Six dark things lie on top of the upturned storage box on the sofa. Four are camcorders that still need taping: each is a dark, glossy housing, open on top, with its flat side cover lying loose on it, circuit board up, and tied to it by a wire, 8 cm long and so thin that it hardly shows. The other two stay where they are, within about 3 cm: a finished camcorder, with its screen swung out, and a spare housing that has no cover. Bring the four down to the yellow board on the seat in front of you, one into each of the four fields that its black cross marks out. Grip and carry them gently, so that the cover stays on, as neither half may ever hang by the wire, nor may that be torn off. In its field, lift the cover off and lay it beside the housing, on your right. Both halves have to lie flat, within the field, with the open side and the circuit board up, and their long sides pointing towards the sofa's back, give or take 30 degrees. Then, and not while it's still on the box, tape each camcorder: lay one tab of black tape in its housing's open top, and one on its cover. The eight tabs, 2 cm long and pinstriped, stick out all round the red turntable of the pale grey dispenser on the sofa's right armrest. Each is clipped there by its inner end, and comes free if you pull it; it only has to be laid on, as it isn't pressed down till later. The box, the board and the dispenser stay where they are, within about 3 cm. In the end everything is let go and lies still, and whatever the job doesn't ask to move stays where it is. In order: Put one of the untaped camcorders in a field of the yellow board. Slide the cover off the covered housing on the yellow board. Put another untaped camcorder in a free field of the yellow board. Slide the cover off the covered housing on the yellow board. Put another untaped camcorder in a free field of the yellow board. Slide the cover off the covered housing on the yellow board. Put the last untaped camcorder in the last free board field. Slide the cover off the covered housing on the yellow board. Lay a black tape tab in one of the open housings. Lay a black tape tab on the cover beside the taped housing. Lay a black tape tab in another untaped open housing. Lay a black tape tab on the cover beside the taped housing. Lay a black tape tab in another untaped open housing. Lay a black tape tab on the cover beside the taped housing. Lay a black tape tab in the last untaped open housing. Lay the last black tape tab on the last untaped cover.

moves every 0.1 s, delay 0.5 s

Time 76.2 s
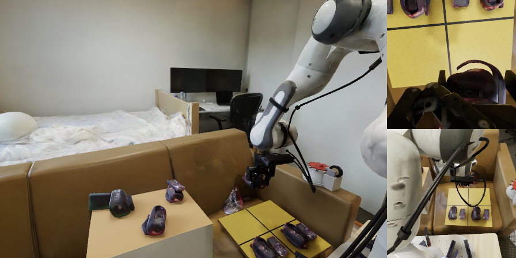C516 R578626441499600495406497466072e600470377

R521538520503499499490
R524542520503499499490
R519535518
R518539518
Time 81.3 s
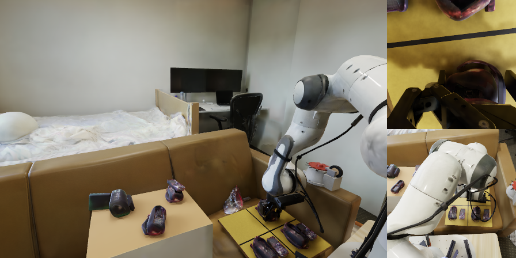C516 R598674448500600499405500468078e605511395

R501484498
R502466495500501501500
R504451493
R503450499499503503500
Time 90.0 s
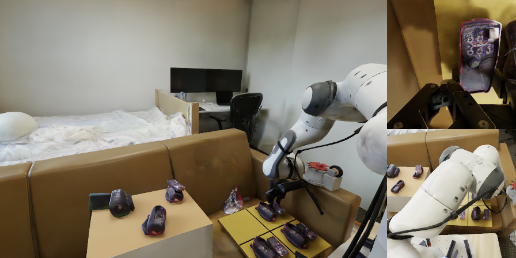C516 R609670469499600498407499464043e613518395

R500501502
hold
hold
hold
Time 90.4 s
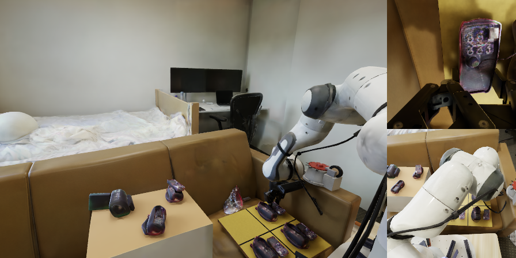C516 R609673471500600501407500462043e613520395

hold
hold
hold
R499499499
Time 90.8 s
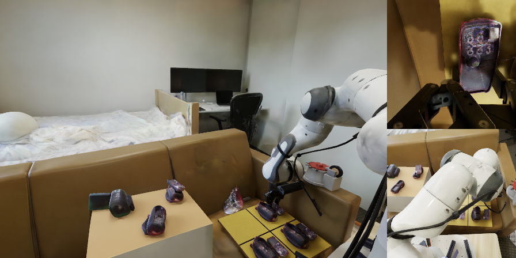C516 R610673471500600501408501462042e613521395

R499499498
R499499498
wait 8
R500499499500500500514
R500499499500500500506
R500499499500500500506
hold
R501489501
R501481501
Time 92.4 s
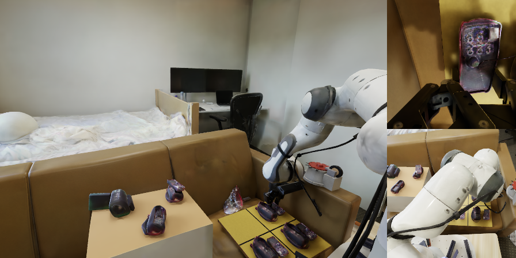C516 R609673471500600501407500462042e613521395

R500461500
R498444499
R489431494499501500500
R480424488
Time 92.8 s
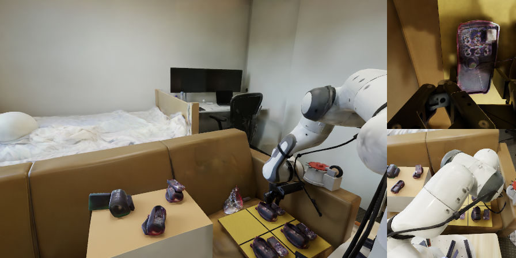C516 R609674471499600501408500462048e614520395

R469424480497503500500
R463426475496504499500
R458429472496505499500
R456432471496505499500
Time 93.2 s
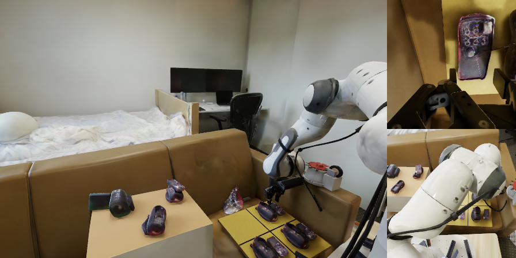C516 R609662473499600504408500461048e613511394

R453436470496506499500
R452438471497506499500
R449442471497506499500
R446445471497507499500
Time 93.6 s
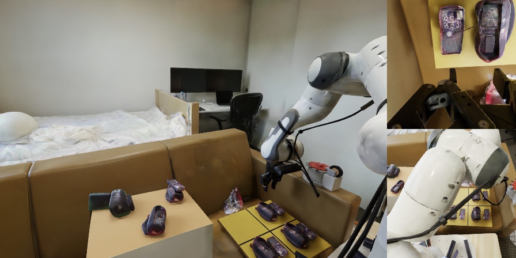C516 R598642471498600504407499462048e611493389

R450453474497507499500
R455460477497506499500
R460466480498506500500
R473476486498505500500
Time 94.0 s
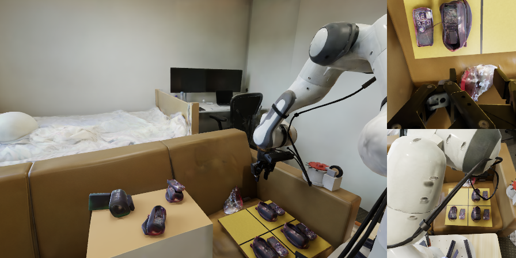C516 R583624464498600503406499465048e604478382

R473479487498505500500
R469480487498505500500
R462478486498506500500
R468481489498505500500
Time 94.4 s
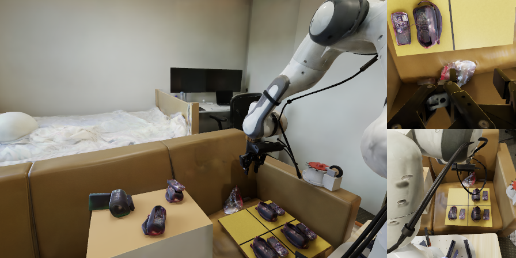C516 R567612457498600503405499467048e598469376

R465481488498505500500
R464482487498505500500
R459481486498506500500
R467484489498505500500
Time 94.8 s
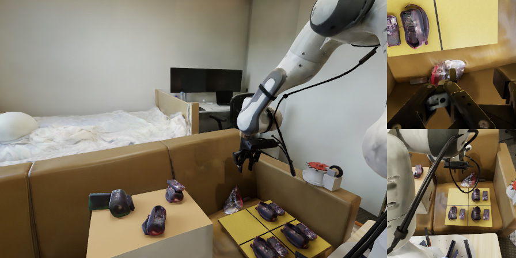C516 R557607453498600502405499469048e594465372

R465485488498505500500
R463486487498505500500
R458486485498506500500
R465488488498505500500
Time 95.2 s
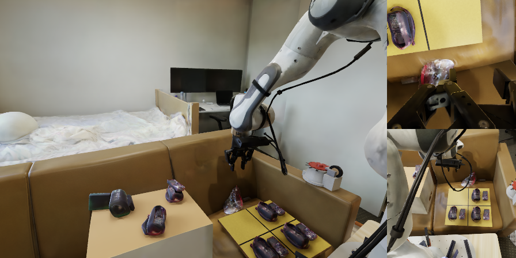C516 R548604449498600502404499471048e590463369

R463489488498505500500
R461490489498505500500
R456490488498505500500
R463491492498505500500
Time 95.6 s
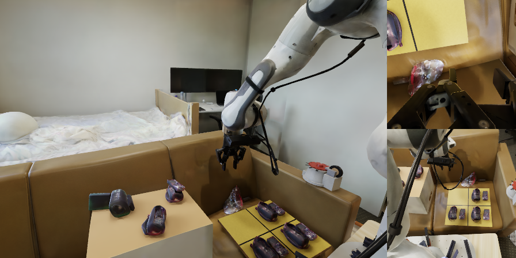C516 R538602445498600502404498473048e587462367

R461492492499505500500
R459493492499505500500
R454494490498505500500
R461495494498505500500
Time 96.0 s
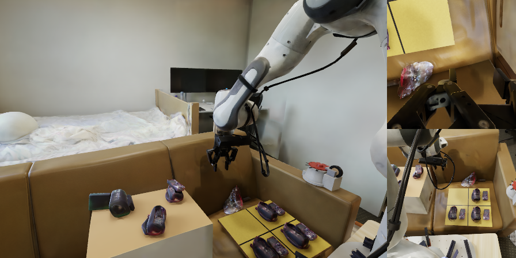C516 R527601440498600502403498474048e583461366

R459497494498505500500
R456499494498505500500
R451501493498505500500
R458503496498504500500
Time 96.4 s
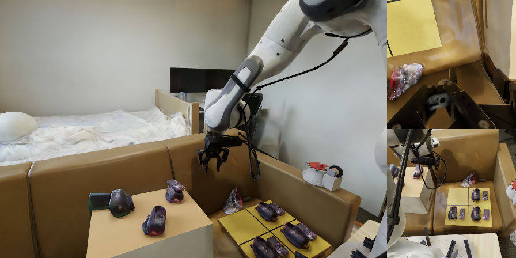C516 R517600435497600502403498476048e579461364

R456504495498504500500
R456504496498504499500e475516504
R456504496498504499500e474516504
R458503496498504499500
